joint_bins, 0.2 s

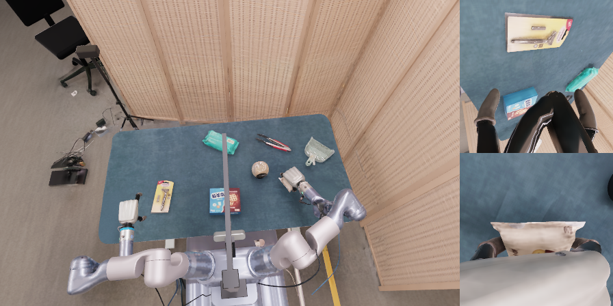R joints 36 -65 2 -88 -76 43 -16, 396 -346 77, -4 11 -99, 89 45 2, 73, tips -9 79 133, -20 141 144, -23 82 89, -39 73 79, -55 74 71. L joints -1 -61 -2 -106 84 85 15, 302 402 186, 43 -53 -74, 89 11 44, 96, tips 29 66 138, 42 150 141, 34 79 81, 48 76 68, 58 79 49. Camera -107 -15 1403, 48 -2 -88, -8 -100 -2

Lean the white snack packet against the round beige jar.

146 135 136 105 215 116 98 182 128 128 128 128 128 128 128 128 128 128 128 128 128 128 128 128 128 128 128 128 128 128 255 128 128 128 128 128 128 128 128 128 128 128 128 128 128 128
